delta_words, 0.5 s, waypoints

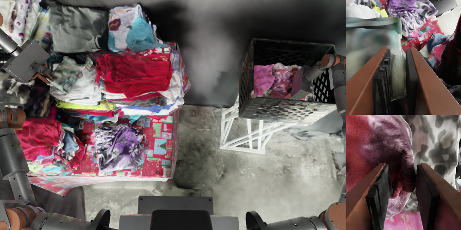R 591 1143 559, -10 100 -2, -33 -5 -94, 21. L -503 884 494, 40 88 -26, -45 -6 -89, 10. Camera 1268, 0 93 36, 100 0 0

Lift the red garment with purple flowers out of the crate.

R right 0 close 10 L left 2 down 4 near 1 tipaway 0 close 10
